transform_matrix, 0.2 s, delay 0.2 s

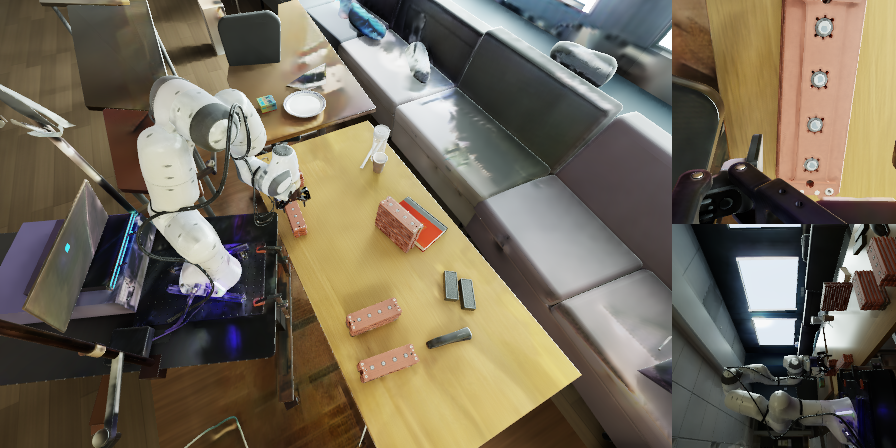R 277 288 110, 0 1 -100, 96 29 0, 89. Camera 379 -481 1173, 6 53 -84, 100 -10 1
matrix: -0.289 0.957 -0.004 0.277 0.957 0.289 0.009 0.288 0.010 -0.001 -1.000 0.110; gripper: 0.089

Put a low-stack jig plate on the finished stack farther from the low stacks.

matrix: -0.294 0.956 -0.005 0.269 0.956 0.294 0.004 0.300 0.005 -0.003 -1.000 0.103
